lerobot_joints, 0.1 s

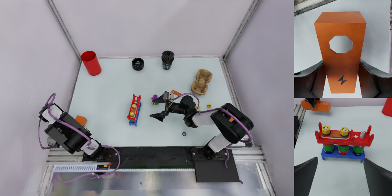R joints 36 90 24 65 -44 -3, 227 9 156, 16 99 -2, 99 -16 3, 87. L joints 51 82 50 -64 -11 -111, 131 469 66, -20 2 -98, 30 95 -4, 53. Camera -183 30 969, 51 1 -86, 0 -100 -2
{"right_j1.pos": 36.2, "right_j2.pos": 90.2, "right_j3.pos": 23.7, "right_j4.pos": 64.7, "right_j5.pos": -44.0, "right_j6.pos": -2.7, "right_grip.pos": 99, "left_j1.pos": 50.8, "left_j2.pos": 82.0, "left_j3.pos": 49.8, "left_j4.pos": -63.7, "left_j5.pos": -10.7, "left_j6.pos": -111.2, "left_grip.pos": 60}

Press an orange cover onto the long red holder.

{"right_j1.pos": 35.7, "right_j2.pos": 90.0, "right_j3.pos": 23.4, "right_j4.pos": 63.7, "right_j5.pos": -43.1, "right_j6.pos": -1.8, "right_grip.pos": 100, "left_j1.pos": 49.7, "left_j2.pos": 78.6, "left_j3.pos": 61.4, "left_j4.pos": -81.5, "left_j5.pos": -10.8, "left_j6.pos": -108.9, "left_grip.pos": 46}
